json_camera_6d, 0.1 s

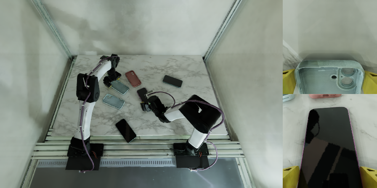R 47 50 936, -34 -31 89, 91 -36 22, 72. L -214 -87 1017, -9 46 88, 60 -68 41, 75. Camera 851, 1 -50 -87
{"right": {"position": [0.047, 0.050, 0.936], "rotation": [-0.253, -0.879, -0.405, 0.907, -0.361, 0.217], "gripper": 0.072}, "left": {"position": [-0.214, -0.087, 1.017], "rotation": [-0.794, -0.569, 0.215, 0.602, -0.683, 0.414], "gripper": 0.075}}

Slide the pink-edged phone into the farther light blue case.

{"right": {"position": [0.048, 0.027, 0.906], "rotation": [-0.241, -0.875, -0.420, 0.914, -0.350, 0.204], "gripper": 0.057}, "left": {"position": [-0.213, -0.077, 1.025], "rotation": [-0.787, -0.575, 0.225, 0.610, -0.669, 0.424], "gripper": 0.068}}
